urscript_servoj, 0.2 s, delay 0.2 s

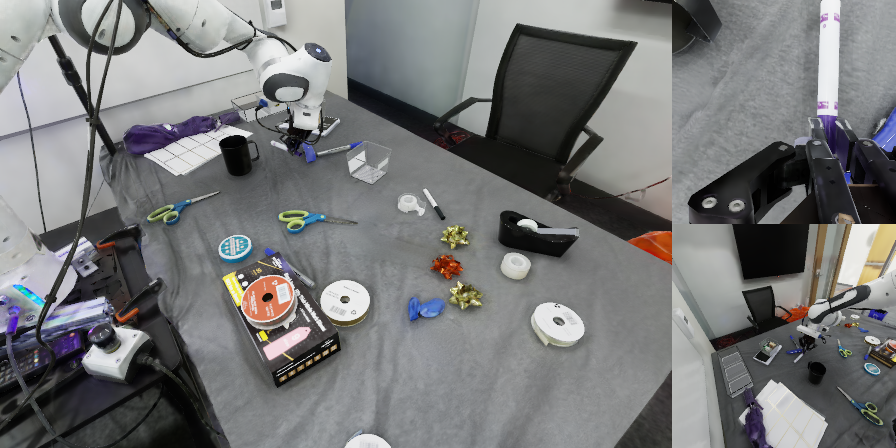R joints 7 55 1 -78 29 127 62, 697 180 46, -10 40 -91, 97 25 1, 14. Camera 256 -730 615, 40 63 -67, 82 -58 -5
servoj([0.1196, 0.9629, 0.0177, -1.3566, 0.5138, 2.2111, 1.0856])
rq_move(214)

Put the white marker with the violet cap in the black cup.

servoj([0.4109, 0.6640, -0.2009, -1.5785, 0.2298, 2.1873, 1.4842])
rq_move(255)
